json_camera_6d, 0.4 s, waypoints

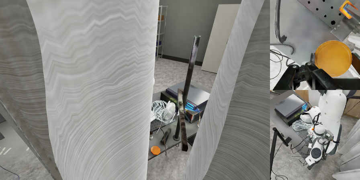R -242 144 1152, 13 87 48, -38 49 -78, 67. Camera 805, 0 -86 -52
{"arm": {"position": [-0.242, 0.144, 1.152], "rotation": [0.914, 0.082, -0.396, -0.383, 0.492, -0.782], "gripper": 0.067}}

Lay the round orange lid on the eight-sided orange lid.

{"arm": {"position": [-0.258, 0.140, 1.146], "rotation": [0.927, 0.081, -0.366, -0.357, 0.486, -0.798], "gripper": 0.027}}
